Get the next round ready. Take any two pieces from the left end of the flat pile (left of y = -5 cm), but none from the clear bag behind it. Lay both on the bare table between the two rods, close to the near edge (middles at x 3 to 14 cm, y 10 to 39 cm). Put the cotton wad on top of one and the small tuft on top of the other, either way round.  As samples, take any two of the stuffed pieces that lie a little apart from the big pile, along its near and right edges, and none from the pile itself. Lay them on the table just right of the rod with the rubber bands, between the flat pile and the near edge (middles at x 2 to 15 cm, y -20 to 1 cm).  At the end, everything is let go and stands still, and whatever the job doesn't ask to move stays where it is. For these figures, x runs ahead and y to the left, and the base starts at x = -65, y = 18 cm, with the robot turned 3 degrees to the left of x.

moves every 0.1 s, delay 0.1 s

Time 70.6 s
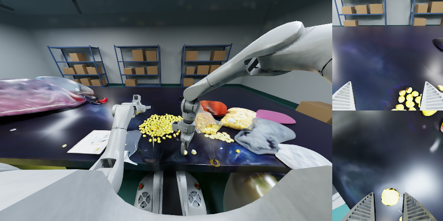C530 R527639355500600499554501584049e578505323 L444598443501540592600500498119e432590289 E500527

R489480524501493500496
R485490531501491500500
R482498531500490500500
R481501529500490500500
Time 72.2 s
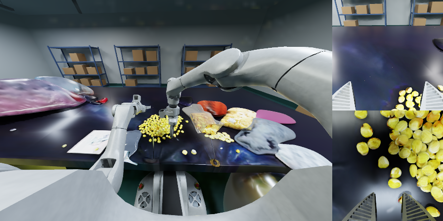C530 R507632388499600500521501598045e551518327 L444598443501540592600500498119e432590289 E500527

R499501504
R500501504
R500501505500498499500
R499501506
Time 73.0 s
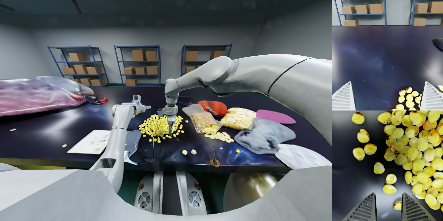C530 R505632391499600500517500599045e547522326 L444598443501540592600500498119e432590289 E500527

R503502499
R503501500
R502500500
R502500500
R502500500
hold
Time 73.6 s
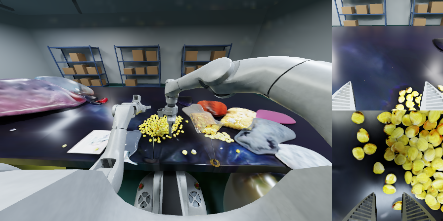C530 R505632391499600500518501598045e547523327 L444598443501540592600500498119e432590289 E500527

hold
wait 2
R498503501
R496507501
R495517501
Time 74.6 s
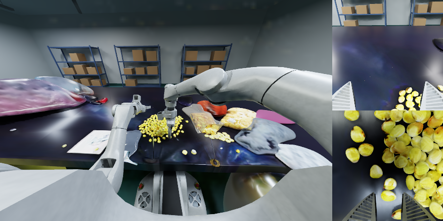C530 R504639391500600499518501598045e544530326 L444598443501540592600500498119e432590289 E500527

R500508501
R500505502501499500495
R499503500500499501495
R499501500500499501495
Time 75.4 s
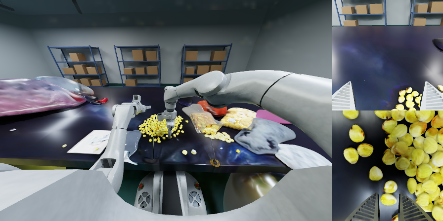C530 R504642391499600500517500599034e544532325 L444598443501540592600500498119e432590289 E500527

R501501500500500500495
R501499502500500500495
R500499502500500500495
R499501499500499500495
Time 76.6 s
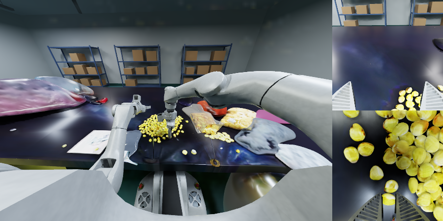C530 R504641391500600499516501599021e545531326 L444598443501540592600500498119e432590289 E500527

R501470501
R501471502
R501475502
R500486501
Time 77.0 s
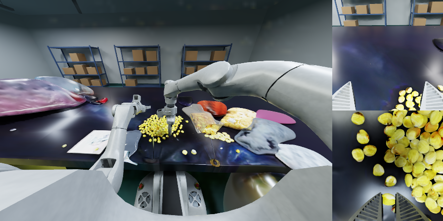C530 R504631391500600499516501599021e546525326 L444598443501540592600500498119e432590289 E500527

R501493501e504499501
R500497500e504502501
R503502498
R502502497
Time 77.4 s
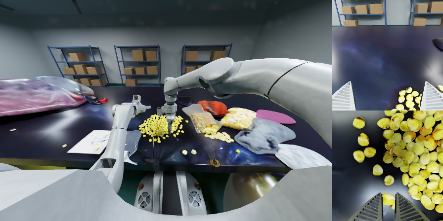C530 R504629392499600500517500599021e547524326 L444598443501540592600500498119e432590289 E500527

R501501498
hold
hold
hold
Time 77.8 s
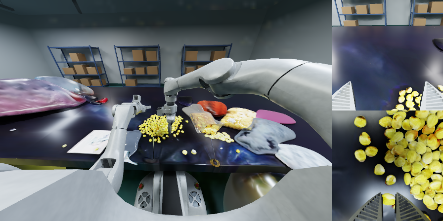C530 R504630391500600499517501599021e547523327 L444598443501540592600500498119e432590289 E500527

R504494499500501500500
R508489498
R517473495501504501500
R524460493501505501500
R538455491501507500500
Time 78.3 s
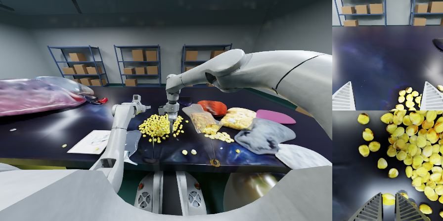C530 R510622388499600499521501598021e556515326 L444598443501540592600500498119e432590289 E500527

R543457489501509500500
R543470488501509500500
R538482490501507500500
R535490489500506500500e535492491
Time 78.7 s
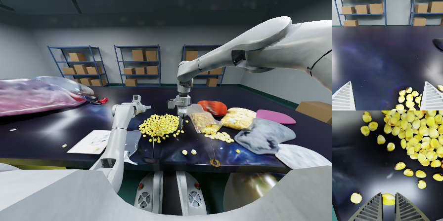C530 R524612383500600500530501595021e569503324 L444598443501540592600500498119e432590289 E500527

R522493493500504500500e522496494
R522496493500505500500
R528498490501506500500
R537498488501507500500
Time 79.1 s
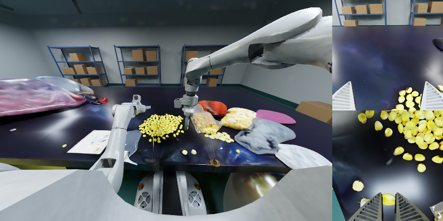C530 R536610379500600500538500593021e581501321 L444598443501540592600500498119e432590289 E500527

R537498487500507500500
R536498487500507501500
R536498487500507501500
R536497487500507500500e525490482
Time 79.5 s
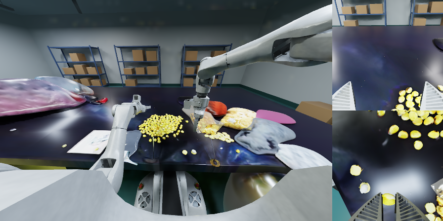C530 R551610373499600500546501589021e592499315 L444598443501540592600500498119e432590289 E500527

R535497488500507500500e523489481
R532495491501506501500
R532496490501507501500
R533497489501507500500
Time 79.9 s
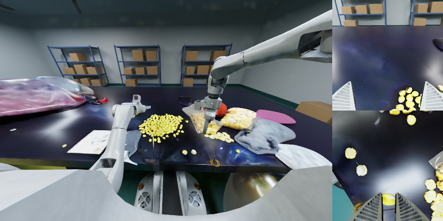C530 R565610368499600499555501584021e602498308 L444598443501540592600500498119e432590289 E500527

R534498488501507500500
R535500488501507501500
R535501489501507500500e519495478
R534501488500507500500e516494478
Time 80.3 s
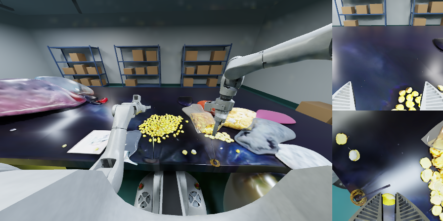C530 R580612362500600499563501577021e610498300 L444598443501540592600500498119e432590289 E500527

R516497497501503501500
R517503497501503501500
R524511492501505501500
R530514489501506501500
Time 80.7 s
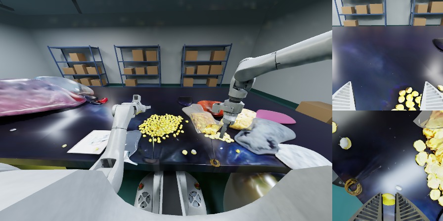C530 R590614359500600499568501573021e614498294 L444598443501540592600500498119e432590289 E500527

R520509494501504501500e509501487
R517513496501503500500e507503490
R519518498502504500500
R524525493501505500500
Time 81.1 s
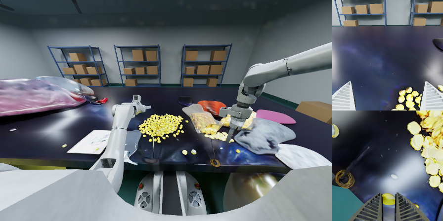C530 R598619356500600500572500569021e619501289 L444598443501540592600500498119e432590289 E500527

R516519493500503501500
R512521496500502501500
R512525496500503500500
R513527494
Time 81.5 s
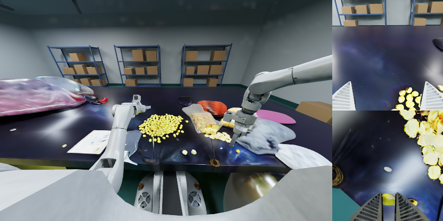C530 R605628354500600500575500566021e621506287 L444598443501540592600500498119e432590289 E500527

R507518495e504515496
R504515498e503515497
R502516497
R502516497500501501500
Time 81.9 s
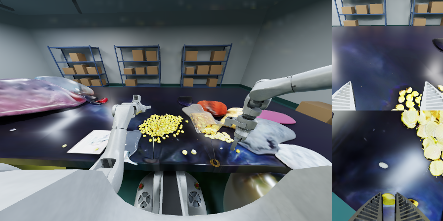C530 R607635352500600500576500565021e622511286 L444598443501540592600500498119e432590289 E500527

R501512501
R501509502
R500505502
R500505502
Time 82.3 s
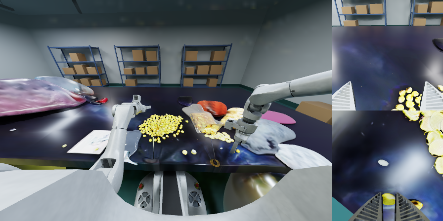C530 R608638352499600500576501564021e623513286 L444598443501540592600500498119e432590289 E500527

R499506503
R499507502
R499506502
R498505502
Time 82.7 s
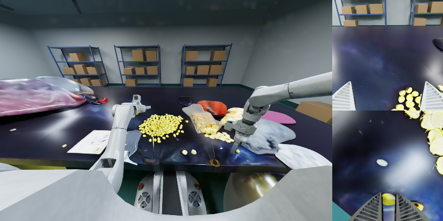C530 R608641352499600500576500565021e622514286 L444598443501540592600500498119e432590289 E500527

R498503502500500500522
R498501502500500500522
R499500502500500500514
R499500502
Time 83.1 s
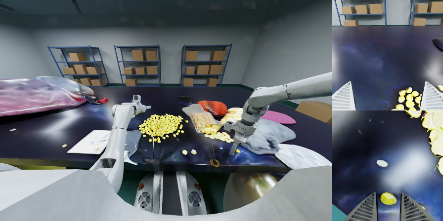C530 R608641352500600500576500565042e622515287 L444598443501540592600500498119e432590289 E500527

R499500502
R499500501
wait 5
R500494500
R500488500
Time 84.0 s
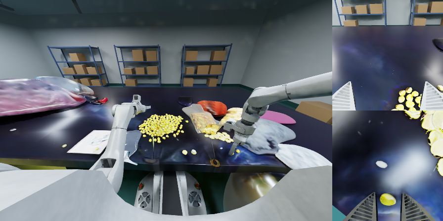C530 R607641352499600500576501565042e622514287 L444598443501540592600500498119e432590289 E500527

R500479501
R501474500500502499500
R498480503500505499495
R494489505500507500495
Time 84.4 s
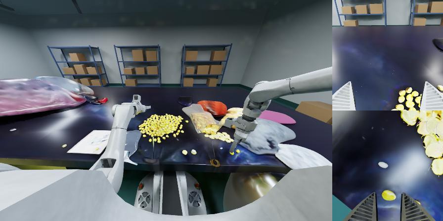C530 R606634353499600500578501563041e622512287 L444598443501540592600500498119e432590289 E500527

R493496508500511499495
R491501508500514499500
R492503506499514498500
R494503504498511498500
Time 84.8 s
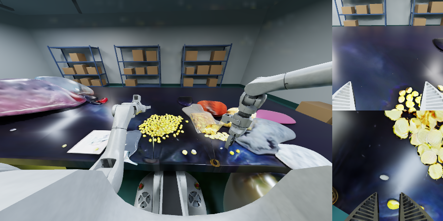C530 R600631358498600501588501547036e620512291 L444598443501540592600500498119e432590289 E500527

R496503503499509499500
R498502502499506499500e494493508
R498501502499505499500e494490507
R498497508501505499500
